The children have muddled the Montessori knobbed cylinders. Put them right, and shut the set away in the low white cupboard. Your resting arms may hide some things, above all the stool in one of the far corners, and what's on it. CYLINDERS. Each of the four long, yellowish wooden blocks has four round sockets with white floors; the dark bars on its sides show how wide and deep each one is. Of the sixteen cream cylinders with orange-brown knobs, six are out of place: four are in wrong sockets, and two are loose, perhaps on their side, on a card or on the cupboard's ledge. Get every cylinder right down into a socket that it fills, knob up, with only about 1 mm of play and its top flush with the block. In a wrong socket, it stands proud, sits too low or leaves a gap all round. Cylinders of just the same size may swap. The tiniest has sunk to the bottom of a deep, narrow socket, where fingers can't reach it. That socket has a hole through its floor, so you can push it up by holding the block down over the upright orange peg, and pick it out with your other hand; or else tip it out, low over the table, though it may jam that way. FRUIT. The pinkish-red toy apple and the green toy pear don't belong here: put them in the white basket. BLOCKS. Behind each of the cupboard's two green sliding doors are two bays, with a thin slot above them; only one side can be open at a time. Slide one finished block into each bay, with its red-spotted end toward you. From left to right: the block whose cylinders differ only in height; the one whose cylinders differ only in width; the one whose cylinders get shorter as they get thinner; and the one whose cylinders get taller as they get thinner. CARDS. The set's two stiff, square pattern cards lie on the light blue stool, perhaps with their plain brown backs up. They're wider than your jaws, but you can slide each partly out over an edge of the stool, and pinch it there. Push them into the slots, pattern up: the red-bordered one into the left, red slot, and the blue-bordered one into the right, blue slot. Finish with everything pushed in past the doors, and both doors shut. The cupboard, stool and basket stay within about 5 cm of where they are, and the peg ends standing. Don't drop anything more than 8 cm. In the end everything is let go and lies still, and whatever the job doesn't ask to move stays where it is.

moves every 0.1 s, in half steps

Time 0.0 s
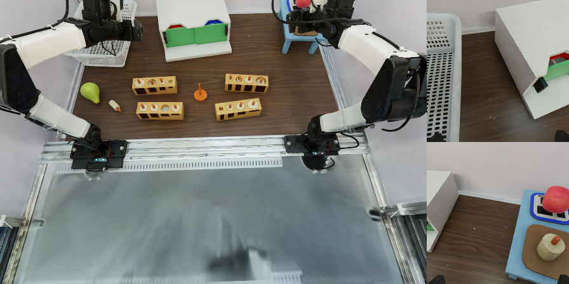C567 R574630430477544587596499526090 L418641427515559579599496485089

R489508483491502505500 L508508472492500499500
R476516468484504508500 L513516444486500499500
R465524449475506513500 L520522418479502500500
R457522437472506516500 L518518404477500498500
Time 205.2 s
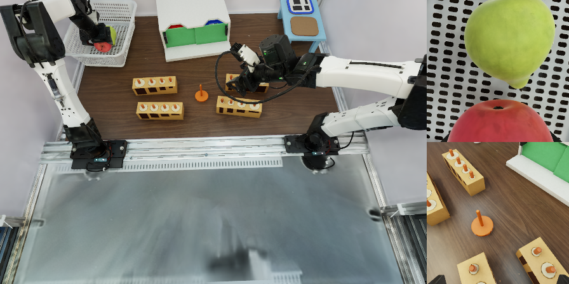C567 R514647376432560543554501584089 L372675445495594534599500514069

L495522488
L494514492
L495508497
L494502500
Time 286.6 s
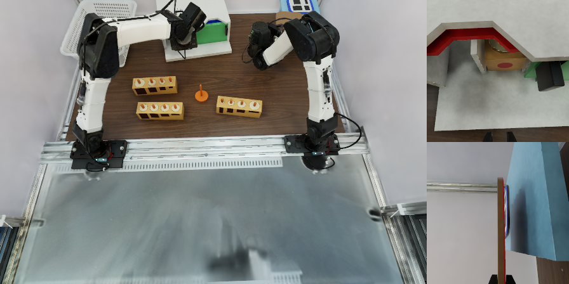C567 R569657452566501575501600497005 L464666436486574566598502518009

R502446499505502503496
R502470499
R502480499
R502476499507502502496
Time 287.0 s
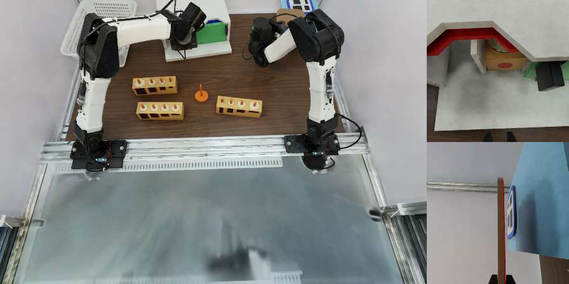C567 R569655452566502575502600495005 L464666436486574566598502518009

R503474500508502504496
R500474500509502505496
R500476500508502504496
R500476500508502504496
R503482500507502502496
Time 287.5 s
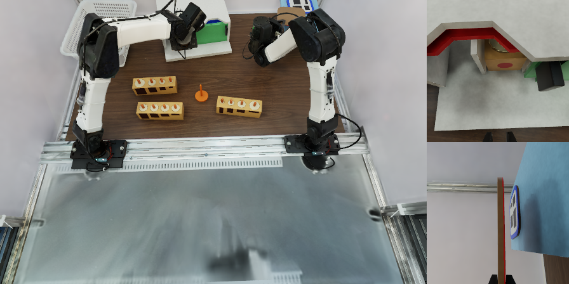C567 R569653452566501575501600498005 L464666436486574566598502518009

R503488500
R501494502
hold
hold
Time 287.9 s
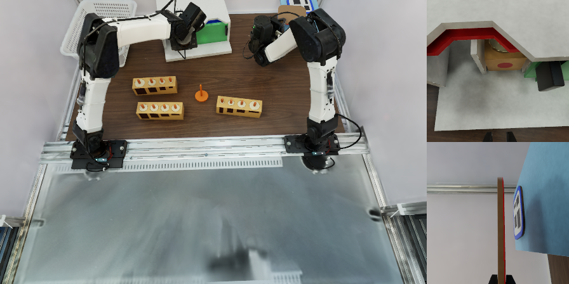C567 R569651452567500574501600500005 L464666436486574566598502518009

hold
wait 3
R500504500
R489500496492494494496 L477492482
R478496492486490486496 L455482465500498500500
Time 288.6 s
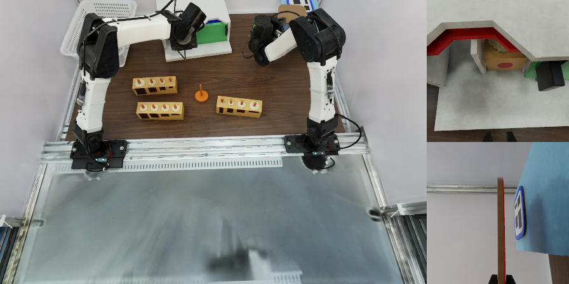C567 R569651452567500574502600499005 L463666435486574566598503518009

R479496491486490486496 L455482465
R474494491482486481496 L450464459
R466494487478480477496 L447454461505496493500
R462498485474478472496 L432464450
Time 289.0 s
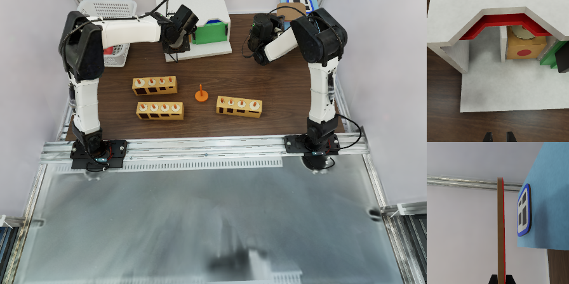C567 R566648452565499576508600494005 L456663428486574565598503518009

R459502482473476468496 L422464448502494499500
R457502483472474466496 L422464451502494499500
R459504482472474466496 L424468449502494499500
R457500483475474467496 L422472448500494500500
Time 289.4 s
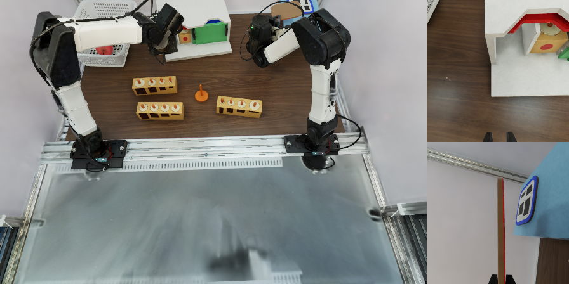C567 R561646450557499582522596486005 L446656420485574566598502520009

R457498483476474465496 L420474445500492500500
R457502483476474465496 L420476445498492501500
R456506482476474462496 L416478443497492503500
R456504482476474462496 L413482440495492504500
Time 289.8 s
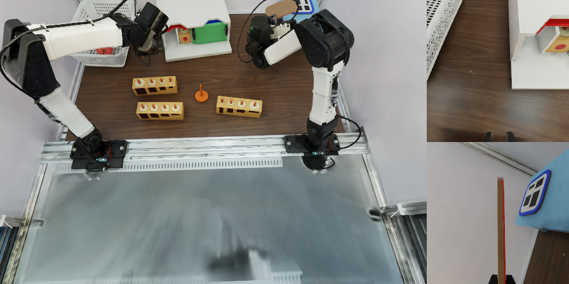C567 R556644448549499587537591480005 L436650413485573567598499522009

R456502482478476464496 L416488440495492504500
R452502480478472461496 L423492442494492505500
R446502480477470454496 L429496447494492505500
R443506475475468448496 L449506461492494506500
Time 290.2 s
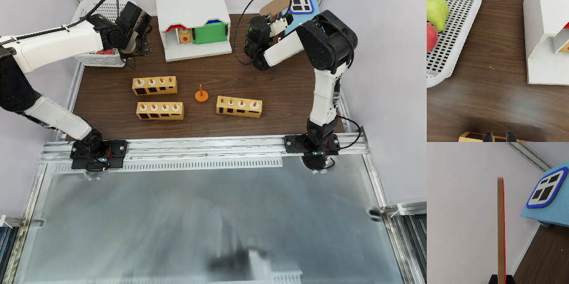C567 R551642446541499591551583478005 L427645407484572568597498524009

R438508476475466445496 L463516474491496508500
R437508475477466444496 L476522484491498508500
R440508475479466444496 L481524487492498506500
R440512475482468442496 L483524489492498506500
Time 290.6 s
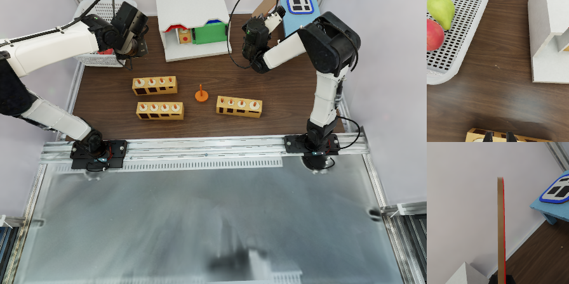C567 R542640443527499596573565480005 L424644405483572567597499525009

R440514475484468440496 L483522489492498506500
R440516475487468441496 L485518492494498505500
R440512472488466442496 L491510495
R440508472491466442496 L497506497
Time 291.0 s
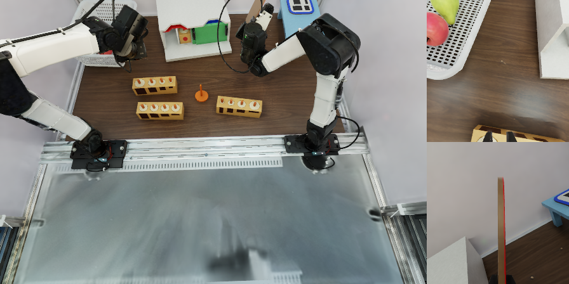C567 R535641441516500599588544486005 L422647404481574565596501526009

R439504470493466445496
R437506472495466444496
R439512470496468443496
R439514470498468442496
